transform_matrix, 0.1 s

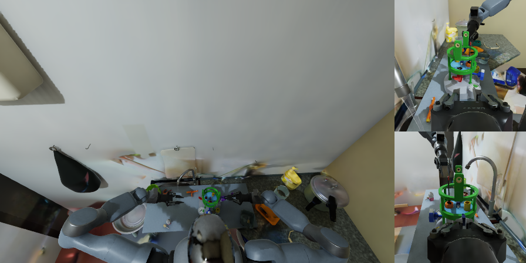R 371 -180 191, 20 90 -38, 98 -22 1, 8. L 360 127 221, 5 -87 -50, -100 -6 1, 29. Camera -41 38 1313, 70 -3 -72, -5 -100 -1
right matrix: 0.075 0.976 0.203 0.371 0.377 -0.216 0.900 -0.180 0.923 0.009 -0.385 0.191; gripper: 0.008
left matrix: 0.036 -0.998 0.048 0.360 -0.497 -0.060 -0.866 0.127 0.867 0.007 -0.499 0.221; gripper: 0.029

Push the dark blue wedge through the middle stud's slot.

right matrix: 0.077 0.979 0.187 0.367 0.373 -0.203 0.905 -0.154 0.924 0.000 -0.381 0.189; gripper: 0.000
left matrix: 0.036 -0.998 0.049 0.360 -0.498 -0.060 -0.865 0.127 0.867 0.007 -0.499 0.221; gripper: 0.030
